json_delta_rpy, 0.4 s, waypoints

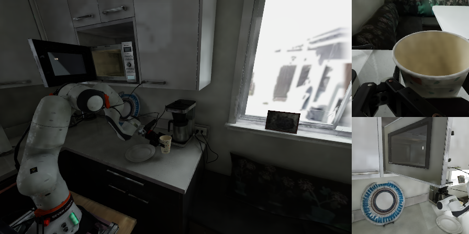R 559 -288 117, 2 -95 -30, -100 -2 -1, 78. Camera -188 -683 644, 86 36 -36, 38 -92 -2

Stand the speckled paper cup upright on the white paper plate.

{"arm": {"position": {"x": -12.6, "y": 4.2, "z": 2.1}, "rotation": {"roll": 0.8, "pitch": 0.6, "yaw": -0.5}, "grip": 0.89}}
